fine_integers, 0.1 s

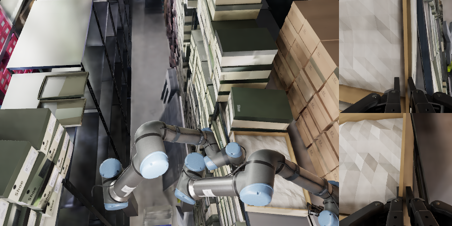R -246 -820 101, 64 7 -76, -5 -99 -13, 7. L -50 -517 96, -11 -39 -92, 14 91 -40, 12. Camera -521 -47 1449, 57 -4 -82, -8 -100 0
-24567,-82032,10140,-28540,1388,-10337,715,-5033,-51717,9622,-2420,-29907,6191,1188

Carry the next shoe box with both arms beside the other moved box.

-24468,-81959,9943,-28464,1531,-10461,3952,-5033,-51748,9495,-2422,-29903,6215,4796
